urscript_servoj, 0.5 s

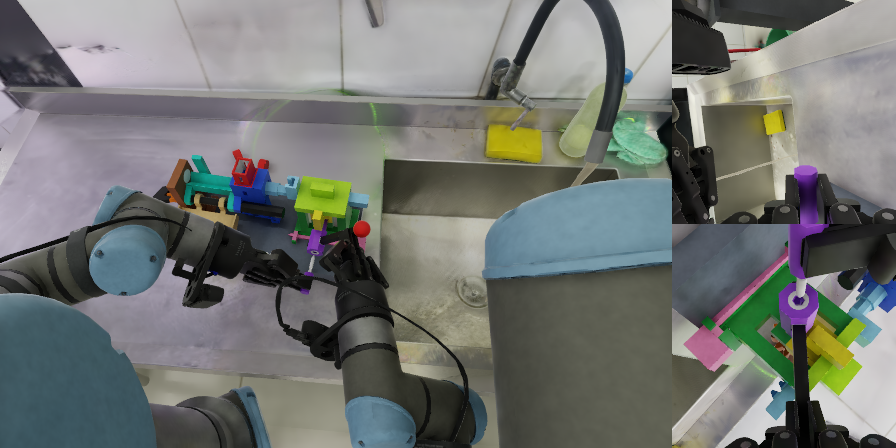R joints 0 -117 -150 31 20 -77, 385 42 394, 93 21 -29, 7 69 72, 10. L joints -62 -87 -142 -79 46 228, 322 117 342, -9 -80 -59, 6 59 -81, 15. Camera 73 10 1020, 47 8 -88, 9 -100 -4
servoj([-0.0059, -2.0378, -2.6222, 0.5358, 0.3535, -1.3463]) # right
rq_move(225) # right
servoj([-1.0878, -1.5130, -2.4748, -1.3702, 0.8080, 3.9879]) # left
rq_move(213) # left

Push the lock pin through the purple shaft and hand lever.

servoj([-0.0059, -2.0378, -2.6230, 0.5358, 0.3534, -1.3463]) # right
rq_move(255) # right
servoj([-1.1084, -1.5513, -2.4475, -1.3435, 0.7947, 3.9647]) # left
rq_move(255) # left
